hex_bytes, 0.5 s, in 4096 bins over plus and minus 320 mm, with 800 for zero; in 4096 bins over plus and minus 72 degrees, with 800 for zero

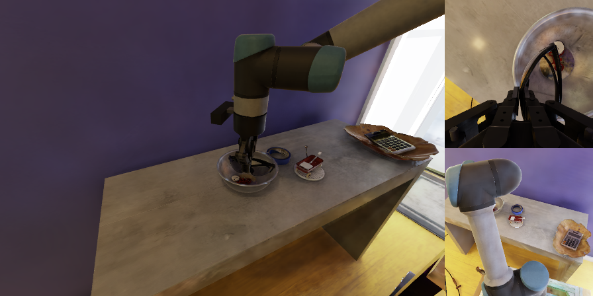R 60 312 403, 0 100 -1, 39 0 92, 6. Camera 452, -1 54 84, 100 2 0

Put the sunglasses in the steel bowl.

85792A80C800800800FE9
